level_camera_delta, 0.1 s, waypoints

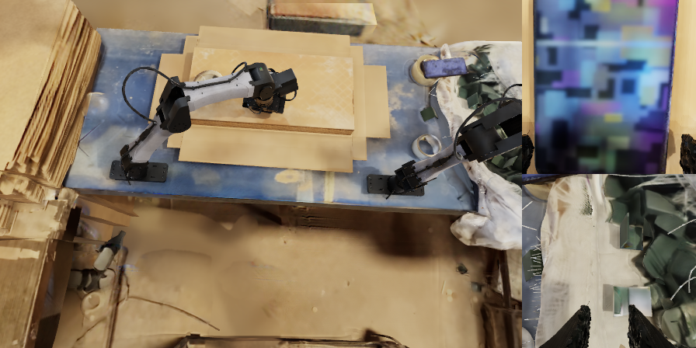R 801 829 472, 4 79 61, 100 1 -7, 26. L 25 928 537, 2 94 33, 99 3 -17, 93. Camera 996, 1 96 29, 100 -1 0

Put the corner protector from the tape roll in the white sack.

R501500501500500500501 L504506496497504498501
